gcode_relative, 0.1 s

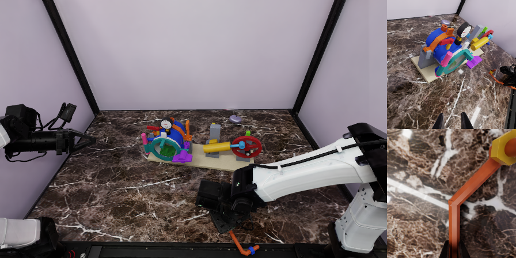R 99 -104 23, 21 7 -98, 44 -90 3, 9. L 264 323 220, 43 -82 -38, -72 -56 41, 19. Camera -173 -25 634, 76 3 -65, 2 -100 -2

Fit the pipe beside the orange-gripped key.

T1 G91 G1 X4.1 Y5.7 Z7.6 A1.4 B-0.5 C-0.6 S0.0
T2 G91 G1 X0.0 Y0.0 Z0.0 A0.0 B0.0 C0.0 S18.6
